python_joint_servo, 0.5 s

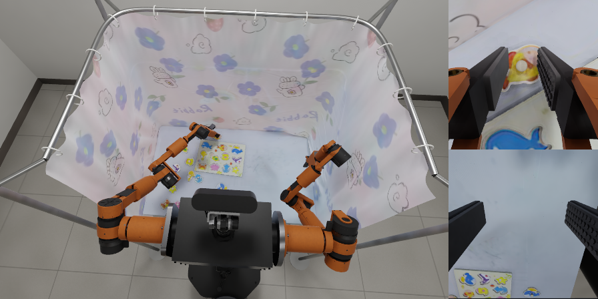R joints 134 -98 -59 -108 -40 138 39, 383 -405 223, 1 1 -100, -100 -1 -1, 72. L joints -128 -100 132 -42 -21 48 0, 706 98 40, 39 -32 -86, -57 -82 5, 28. Camera -117 -9 1438, 45 3 -89, 6 -100 0
right.servo_j([2.341, -1.703, -1.037, -1.881, -0.691, 2.409, 0.685])
right.gripper.move(0.072)
left.servo_j([-2.242, -1.744, 2.297, -0.732, -0.371, 0.840, -0.005])
left.gripper.move(0.028)

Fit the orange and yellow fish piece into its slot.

left.servo_j([-2.266, -1.786, 2.316, -0.609, -0.328, 0.799, -0.021])
left.gripper.move(0.026)
